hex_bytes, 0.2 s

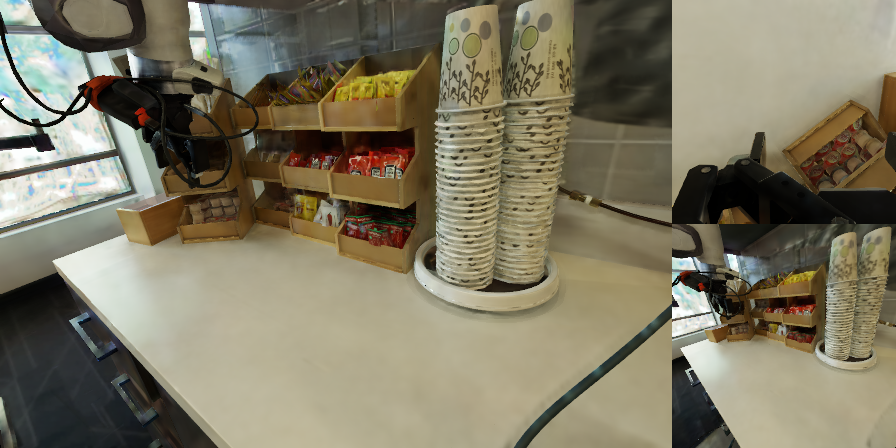R -314 131 608, -28 92 27, -78 -38 50, 88. Camera 342, -4 39 92, 99 11 0

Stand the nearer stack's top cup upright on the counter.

78C7C97BA67D715773000
